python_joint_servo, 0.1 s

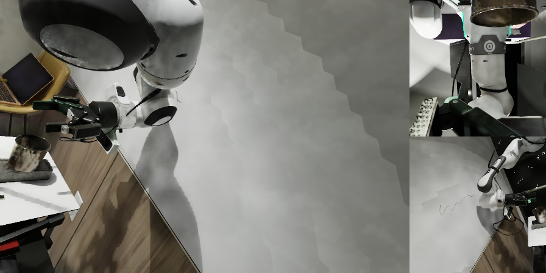R joints -52 56 62 -107 -17 56 -144, 300 16 229, -97 -5 -22, 5 -100 0, 88. Camera 138 -462 499, 83 49 -25, 54 -65 54
arm.servo_j([-0.903, 0.974, 1.077, -1.871, -0.305, 0.977, -2.510])
arm.gripper.move(0.088)

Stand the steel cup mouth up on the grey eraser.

arm.servo_j([-0.926, 0.954, 1.091, -1.898, -0.280, 0.992, -2.503])
